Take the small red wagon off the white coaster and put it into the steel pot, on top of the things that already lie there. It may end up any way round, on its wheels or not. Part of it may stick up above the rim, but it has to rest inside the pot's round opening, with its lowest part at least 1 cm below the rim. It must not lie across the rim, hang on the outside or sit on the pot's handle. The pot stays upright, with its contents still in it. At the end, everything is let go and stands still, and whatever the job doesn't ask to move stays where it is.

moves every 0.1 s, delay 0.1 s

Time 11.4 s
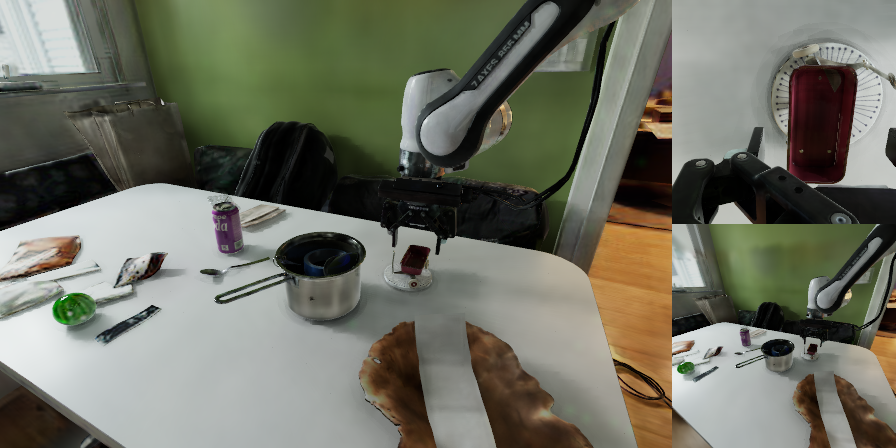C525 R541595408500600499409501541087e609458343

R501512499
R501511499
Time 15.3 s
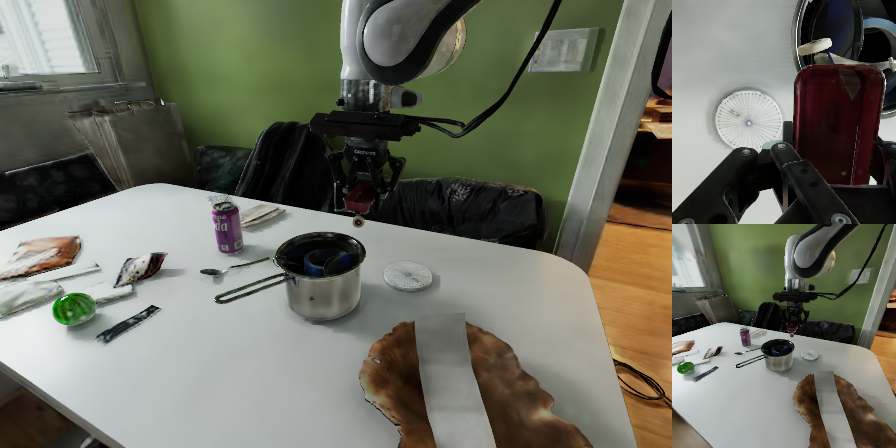C525 R512564399499600503409498542048e604453332

R468501488497500498490
R473504489497500498490
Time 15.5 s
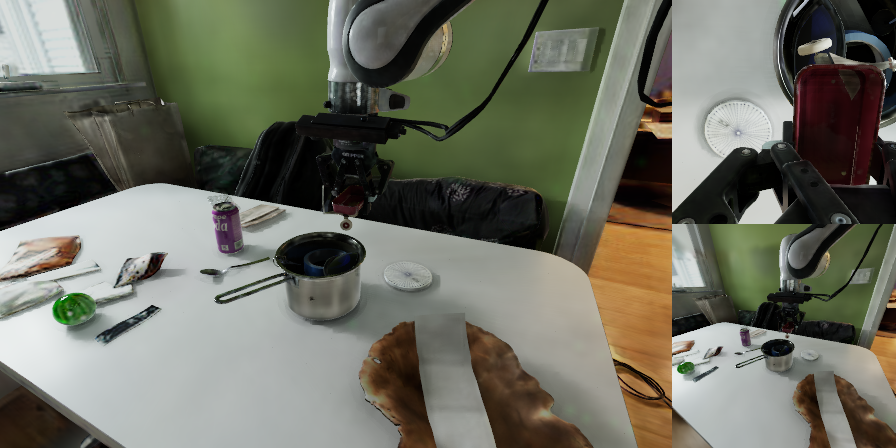C525 R506564397498600502409498542048e601456333

R478506492497500498490
R482506494498500498490
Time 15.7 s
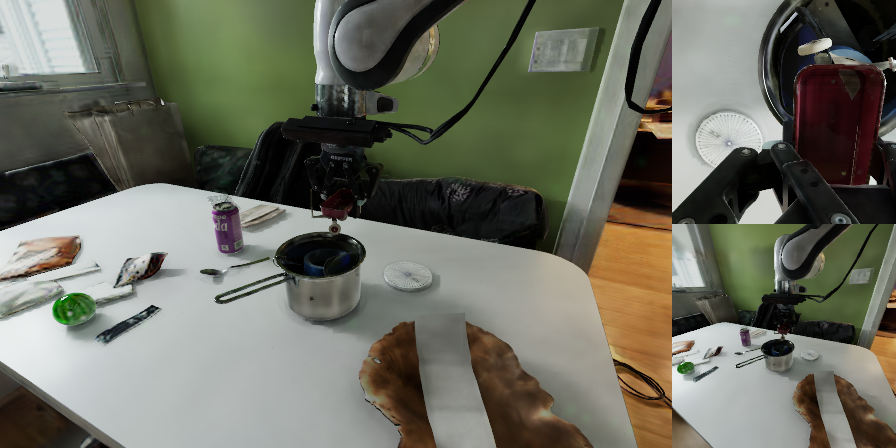C525 R502565395498600502409498542048e599459333

R485506495
R487504495
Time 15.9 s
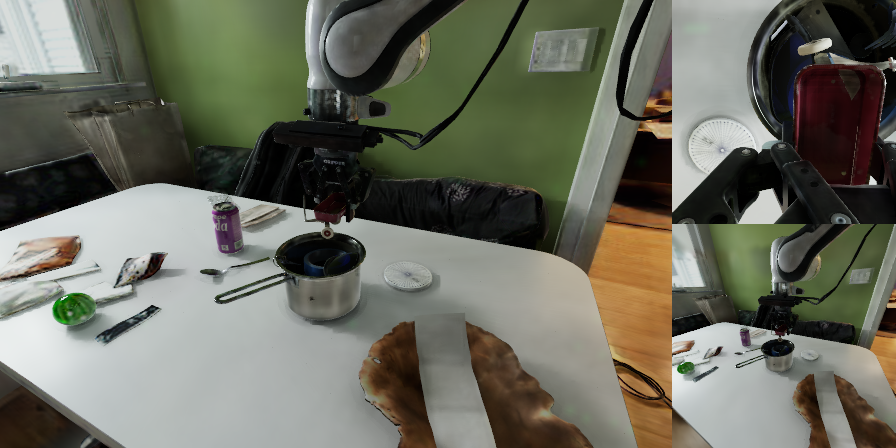C525 R499567395498600502409498542048e597461334

R490503495498500498490
R491501496498500498490
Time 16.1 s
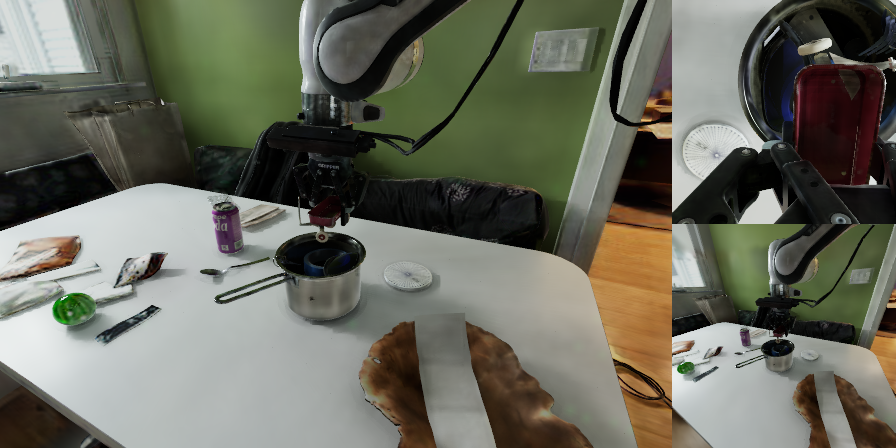C525 R497568394498600502409498542048e596462334

R493501496498500498490
R493501496498500498490
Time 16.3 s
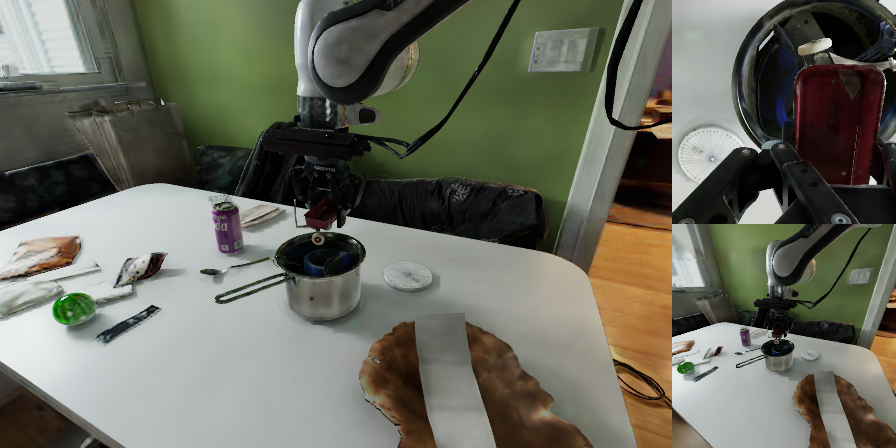C525 R496569394498600502409498542048e595464334

R494501495498500498490
R496499496498500498490
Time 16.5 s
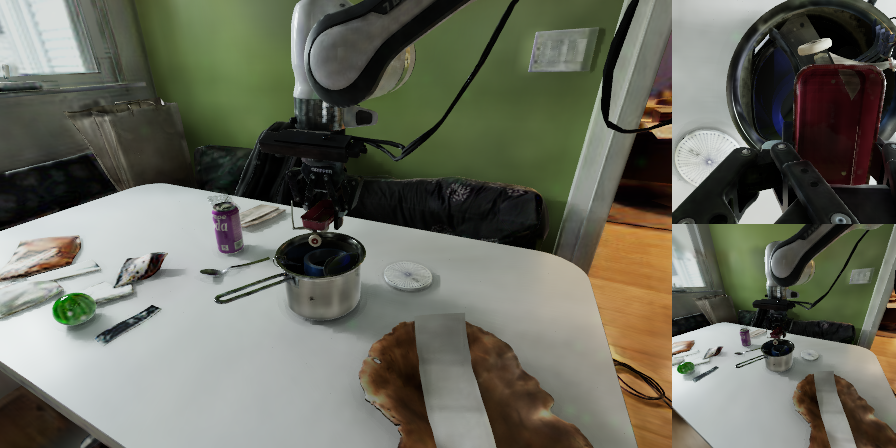C525 R494570393498600502409498542048e594465334

R499498497498500498490
R501496498498500498490
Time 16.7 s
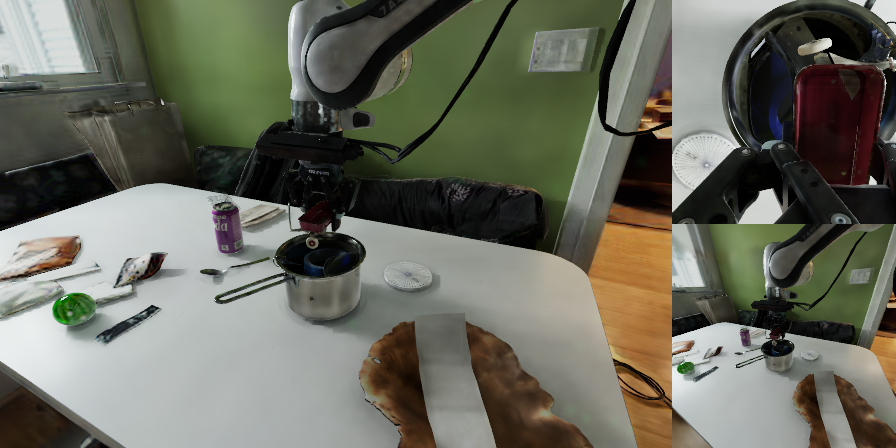C525 R493570393498600502409498542048e593466334

R503496498498500498490
R503496498498500498490
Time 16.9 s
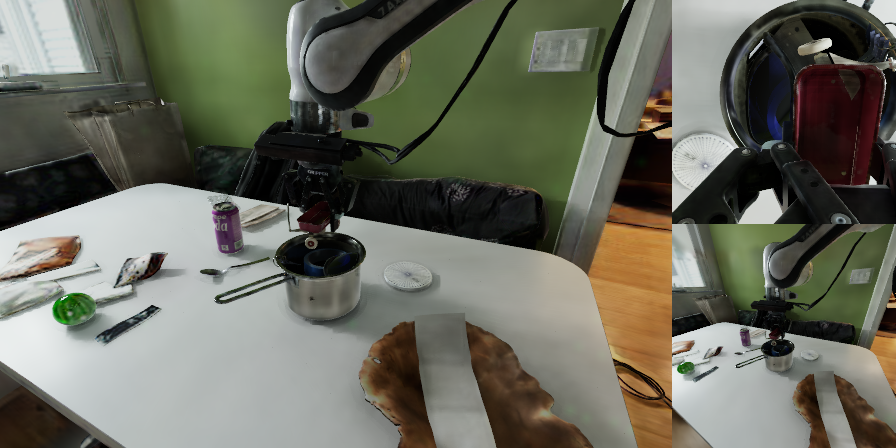C525 R493570393498600502409498542048e593466334

R503496497498500498490
R502496498
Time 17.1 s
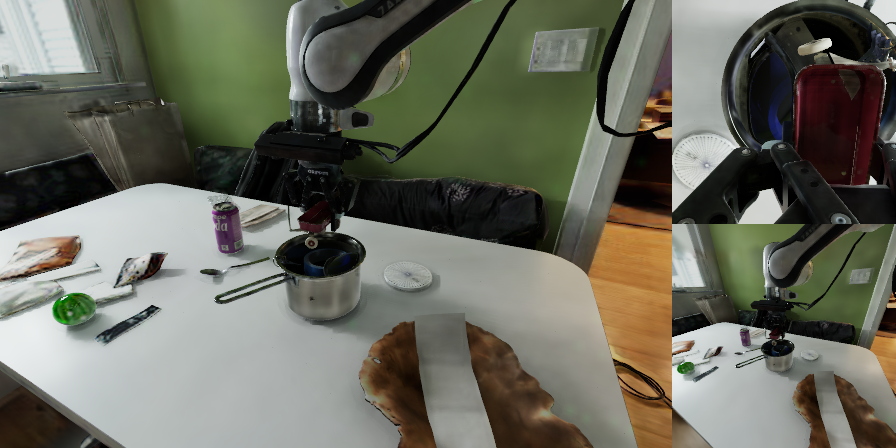C525 R493570393499600501409498542048e593466334

R501498498
hold
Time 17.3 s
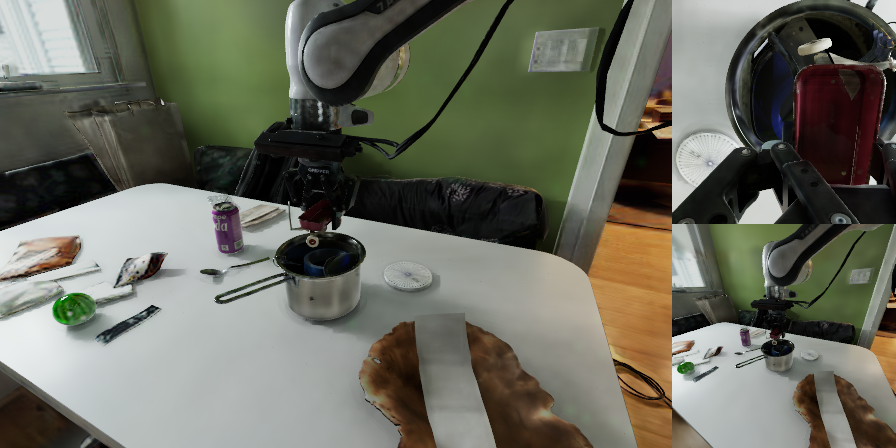C525 R493569393500600501409499542048e593466334

hold
hold
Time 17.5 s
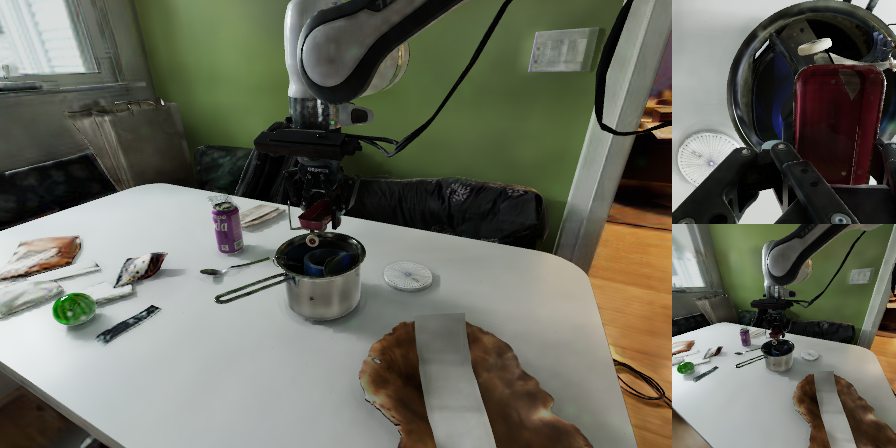C525 R493569392500600501409500542048e593466334

hold
hold
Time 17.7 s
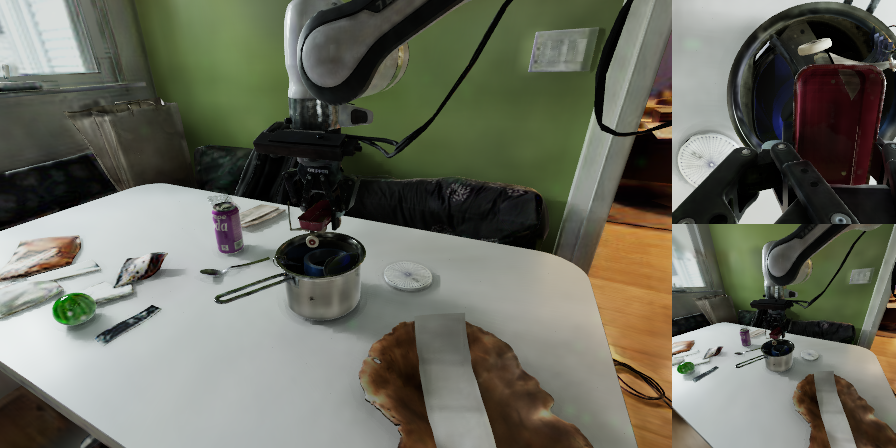C525 R493569392500600500409500542048e593467334

hold
hold
